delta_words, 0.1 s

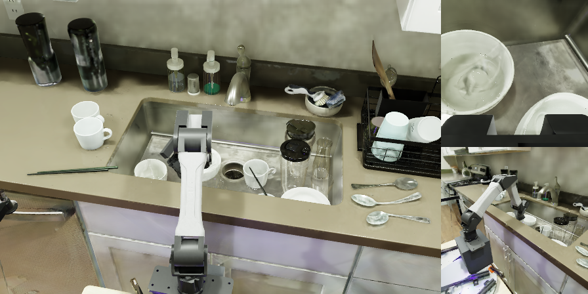R -133 1139 1085, -58 66 49, 49 -20 85, 13. Camera 993, 0 68 73, 100 0 0

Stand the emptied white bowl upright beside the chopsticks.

R left 2 up 29 away 12 tipaway 4 close 13
